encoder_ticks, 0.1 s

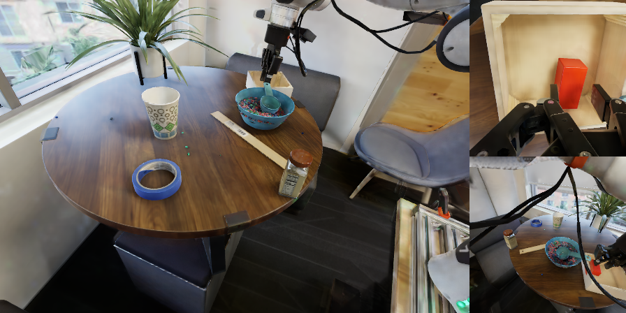R joints -15 42 -11 -62 18 98 -67, 699 -222 61, 0 20 -98, -64 75 15, 40. Camera 414 514 400, 33 -67 -67, -85 -52 10
1882,2524,1922,1348,2256,3168,1281,40

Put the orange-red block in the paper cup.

1877,2531,1928,1359,2265,3162,1280,40
